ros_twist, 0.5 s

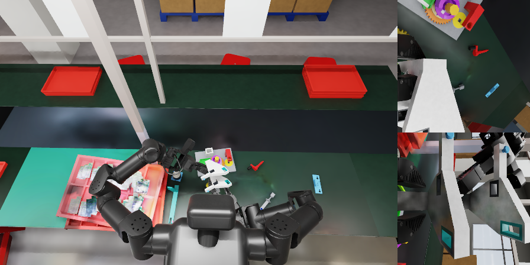R 332 -32 184, 86 50 1, 50 -86 0, 43. L 360 -7 225, -1 -74 -67, -75 -43 50, 22. Camera -89 12 1319, 53 3 -85, 3 -100 -2

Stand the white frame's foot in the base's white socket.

right_twist: {linear: {x: -0.061, y: -0.089, z: 0.000}, angular: {x: -0.07, y: 0.09, z: 0.06}}
right_gripper: {position: 0.044}
left_twist: {linear: {x: 0.028, y: 0.004, z: 0.005}, angular: {x: 0.02, y: -0.05, z: -0.05}}
left_gripper: {position: 0.000}
